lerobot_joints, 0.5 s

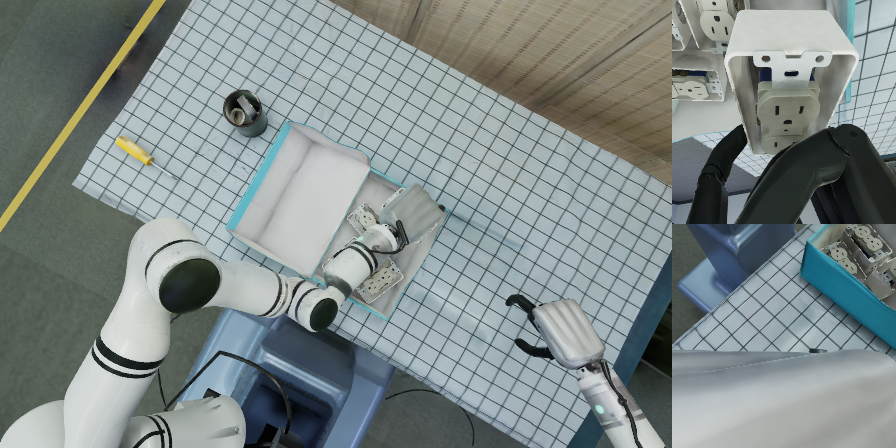R joints 44 -49 -5 -74 -122 59 45, 369 -307 192, -37 44 -82, 77 64 0, 63, tips -22 86 127, -37 136 142, -31 78 85, -43 79 67, -60 77 59. L joints -96 -86 -12 -91 -9 56 53, 459 -66 160, -8 -47 -88, 94 -32 8, 59, tips 13 85 129, 29 134 147, 30 81 88, 41 81 70, 55 84 57. Camera 346 61 905, 6 3 -100, 45 -90 0
{"right_j1.pos": 44.3, "right_j2.pos": -48.9, "right_j3.pos": -5.0, "right_j4.pos": -74.3, "right_j5.pos": -122.4, "right_j6.pos": 58.7, "right_j7.pos": 44.7, "right_grip.pos": 65, "right_thumb_x.pos": -22.4, "right_thumb_y.pos": 85.5, "right_thumb_z.pos": 126.7, "right_index_x.pos": -36.8, "right_index_y.pos": 136.2, "right_index_z.pos": 141.9, "right_middle_x.pos": -31.3, "right_middle_y.pos": 77.9, "right_middle_z.pos": 84.8, "right_ring_x.pos": -43.2, "right_ring_y.pos": 79.2, "right_ring_z.pos": 67.0, "right_little_x.pos": -60.4, "right_little_y.pos": 77.1, "right_little_z.pos": 59.3, "left_j1.pos": -96.2, "left_j2.pos": -86.3, "left_j3.pos": -12.1, "left_j4.pos": -91.3, "left_j5.pos": -8.8, "left_j6.pos": 55.8, "left_j7.pos": 52.8, "left_grip.pos": 61, "left_thumb_x.pos": 12.7, "left_thumb_y.pos": 85.4, "left_thumb_z.pos": 129.0, "left_index_x.pos": 29.4, "left_index_y.pos": 133.5, "left_index_z.pos": 147.1, "left_middle_x.pos": 30.2, "left_middle_y.pos": 80.8, "left_middle_z.pos": 87.8, "left_ring_x.pos": 40.9, "left_ring_y.pos": 80.8, "left_ring_z.pos": 69.8, "left_little_x.pos": 54.9, "left_little_y.pos": 83.7, "left_little_z.pos": 56.7}

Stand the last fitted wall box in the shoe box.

{"right_j1.pos": 44.3, "right_j2.pos": -48.9, "right_j3.pos": -5.0, "right_j4.pos": -74.3, "right_j5.pos": -122.4, "right_j6.pos": 58.7, "right_j7.pos": 44.7, "right_grip.pos": 71, "right_thumb_x.pos": -22.6, "right_thumb_y.pos": 85.1, "right_thumb_z.pos": 127.2, "right_index_x.pos": -36.8, "right_index_y.pos": 136.0, "right_index_z.pos": 141.9, "right_middle_x.pos": -31.3, "right_middle_y.pos": 77.9, "right_middle_z.pos": 84.8, "right_ring_x.pos": -43.2, "right_ring_y.pos": 79.2, "right_ring_z.pos": 67.0, "right_little_x.pos": -60.4, "right_little_y.pos": 77.1, "right_little_z.pos": 59.3, "left_j1.pos": -94.4, "left_j2.pos": -97.8, "left_j3.pos": -10.7, "left_j4.pos": -77.6, "left_j5.pos": -3.7, "left_j6.pos": 52.9, "left_j7.pos": 50.9, "left_grip.pos": 13, "left_thumb_x.pos": 12.7, "left_thumb_y.pos": 85.3, "left_thumb_z.pos": 129.1, "left_index_x.pos": 29.5, "left_index_y.pos": 133.4, "left_index_z.pos": 147.1, "left_middle_x.pos": 30.2, "left_middle_y.pos": 80.8, "left_middle_z.pos": 87.8, "left_ring_x.pos": 40.9, "left_ring_y.pos": 80.8, "left_ring_z.pos": 69.8, "left_little_x.pos": 54.9, "left_little_y.pos": 83.7, "left_little_z.pos": 56.7}
